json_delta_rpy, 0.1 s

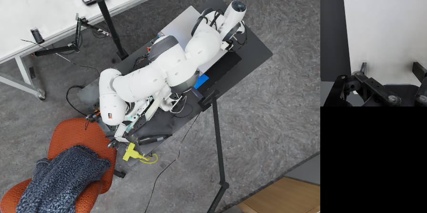R 694 -41 129, 0 -1 -100, -9 100 -1, 89. Camera 38 -298 1249, 12 15 -98, 78 -62 0

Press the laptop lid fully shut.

{"arm": {"position": {"x": -0.2, "y": -1.0, "z": 9.7}, "rotation": {"roll": -0.4, "pitch": -0.1, "yaw": 0.5}}}
